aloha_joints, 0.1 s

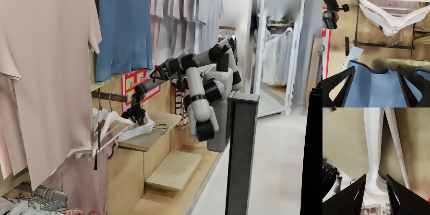R joints -69 8 -84 -50 19 52 -52, 529 -131 92, 0 -16 -99, 94 -32 6, 42. L joints 27 70 125 -142 31 -60 -88, 246 222 521, 90 -2 -43, -1 100 -8, 89. Camera -392 1670 929, 37 -87 -34, -92 -39 0
[0.473, 1.215, 2.190, -2.484, 0.541, -1.043, -1.544, 0.99, -1.202, 0.136, -1.465, -0.870, 0.329, 0.907, -0.902, 0.47]

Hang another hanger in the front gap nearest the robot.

[0.473, 1.215, 2.190, -2.484, 0.541, -1.043, -1.544, 0.99, -1.141, 0.104, -1.446, -0.821, 0.318, 0.907, -0.856, 0.47]
